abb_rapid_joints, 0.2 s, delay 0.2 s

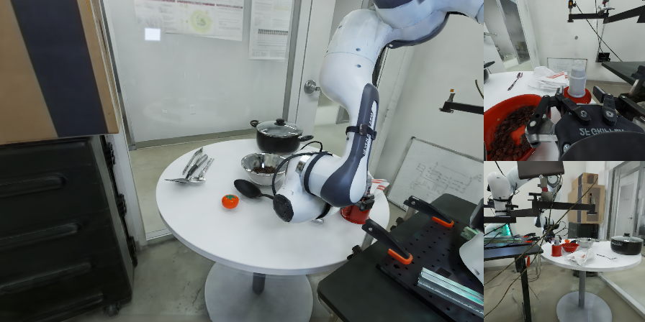R joints -12 60 28 -129 -85 77 8, 337 -110 102, -2 -98 -18, -100 2 0, 69. Camera 33 550 506, 74 -50 -45, -55 -83 3
MoveAbsJ [-11.9,59.6,27.7,-128.5,-84.9,77.2,7.8], vmax, fine, tool0;
g_MoveTo 69.3;

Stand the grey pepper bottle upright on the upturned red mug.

MoveAbsJ [-9.1,56.3,34.1,-128.3,-76.9,72.5,6.6], vmax, fine, tool0;
g_MoveTo 70.1;
